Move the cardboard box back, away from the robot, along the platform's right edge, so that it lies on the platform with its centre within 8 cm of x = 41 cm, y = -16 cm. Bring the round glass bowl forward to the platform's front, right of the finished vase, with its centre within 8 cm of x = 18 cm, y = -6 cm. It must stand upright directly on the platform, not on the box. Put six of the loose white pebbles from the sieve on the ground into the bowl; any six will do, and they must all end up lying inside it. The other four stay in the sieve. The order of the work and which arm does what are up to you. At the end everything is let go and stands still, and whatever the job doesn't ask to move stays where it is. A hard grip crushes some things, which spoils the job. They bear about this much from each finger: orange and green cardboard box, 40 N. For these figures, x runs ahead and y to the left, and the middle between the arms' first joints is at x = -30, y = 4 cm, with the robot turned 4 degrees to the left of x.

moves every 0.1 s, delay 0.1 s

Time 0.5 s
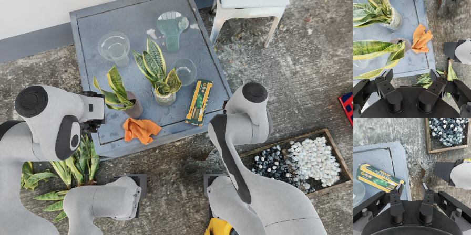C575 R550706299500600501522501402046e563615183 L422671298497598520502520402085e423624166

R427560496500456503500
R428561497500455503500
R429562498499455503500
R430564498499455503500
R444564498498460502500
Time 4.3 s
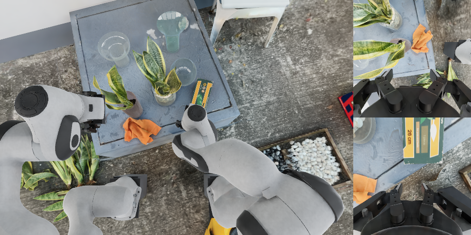C575 R509748297493600502595508471046e556607224 L422671298497598520502520402085e423624166

R513544513500497499500
R513541519
R511534523
R508522529
R507513534499501499500
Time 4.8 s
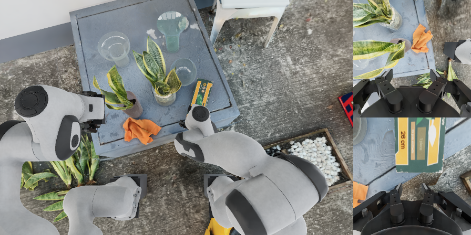C575 R513758301492600503596508474046e551609234 L422671298497598520502520402085e423624166

R507509538499502499500
R509508540498503498500
R510509540497503498500
R512510542497502498500
R514510543497502497500
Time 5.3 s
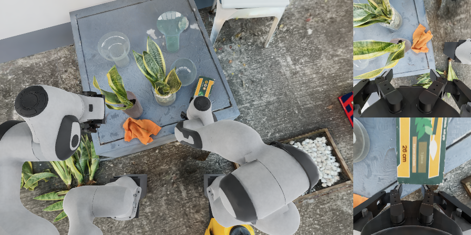C575 R515758313492600503595508471046e549611241 L422671298497598520502520402085e423624166

R515511544497502497500
R516511544497502497500
R517512544498501497500
R518512543498501497500
R519512543498501496500
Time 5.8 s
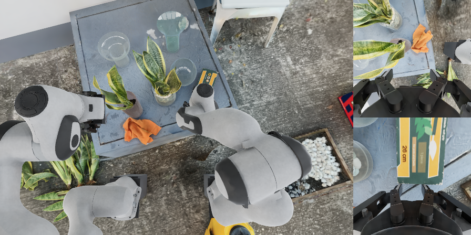C575 R519758326492600503594508467046e548614248 L422671298497598520502520402085e423624166

R520512543497501496500
R520511543497500496500
R522512543498500496500
R524512543498499496500
R525513543498499496500
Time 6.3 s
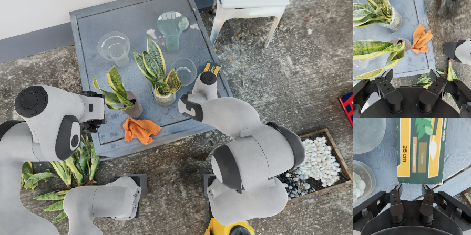C575 R523757340493600503593508464046e547617255 L422671298497598520502520402085e423624166

R525513542498499495500
R524513541498499495500
R524513538498499495500
R521513531498498496500
R518512524498498496500
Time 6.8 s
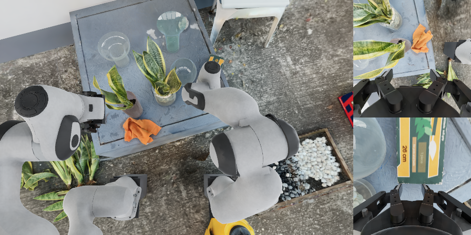C575 R529758353494600503593507464046e547621262 L422671298497598520502520402085e423624166

R515511516498498496500
R512511511498499496500
R510511507498499496500
R510511506498499496500
R510511506498499496500
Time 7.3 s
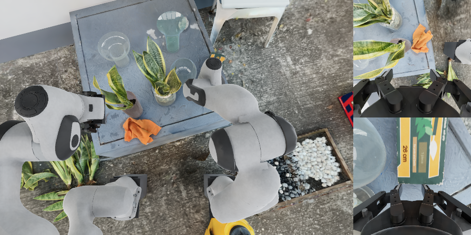C575 R530758356494600503593506464046e547623264 L422671298497598520502520402085e423624166

R510511506498499496500
R509510506498499497500
R507508505
R503504503
hold
